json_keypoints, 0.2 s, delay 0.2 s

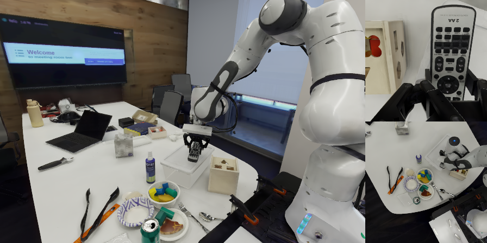R 544 -45 181, 2 2 -100, 80 60 3, 51. Camera -34 567 641, 71 -63 -33, -66 -75 3
{"arm": {"points": [541.3, -47.1, 301.0, 515.5, -66.3, 180.0, 572.5, -24.1, 182.0]}}

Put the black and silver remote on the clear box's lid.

{"arm": {"points": [598.3, -62.7, 285.6, 584.1, -69.2, 165.6, 612.2, -56.2, 165.6]}}
